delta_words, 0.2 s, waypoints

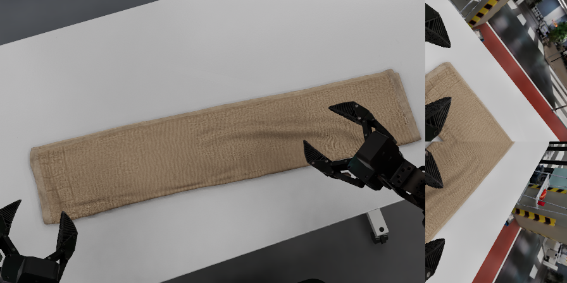R 189 950 368, -58 48 66, 60 -30 74, 72. L -290 933 212, -2 41 91, 88 45 -18, 71. Camera 1084, 0 94 33, 100 0 0

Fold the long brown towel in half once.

R right 29 down 6 near 3 ccw 3 tipright 6 close 6 L right 9 down 7 near 1 tipnear 5 cw 4 tipleft 5 close 6
